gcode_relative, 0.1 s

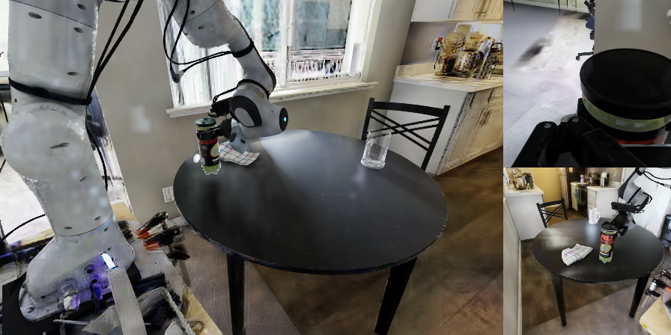R 449 217 191, -23 92 -30, 97 25 2, 73. Camera -7 -556 503, 59 66 -47, 74 -67 -1

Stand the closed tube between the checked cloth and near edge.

G91 G1 X0.1 Y2.2 Z-1.5 A-0.1 B-0.2 C0.1 S33.1
